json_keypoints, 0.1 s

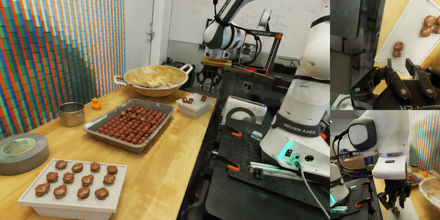R 354 -267 116, 0 0 -100, 96 28 0, 34. Camera 194 665 417, 34 -83 -44, -90 -42 11
{"arm": {"points": [354.0, -267.0, 235.5, 327.9, -274.1, 115.6, 379.7, -259.0, 115.5]}}

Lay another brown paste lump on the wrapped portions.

{"arm": {"points": [354.7, -265.6, 235.8, 328.6, -272.9, 115.8, 380.3, -257.9, 115.7]}}
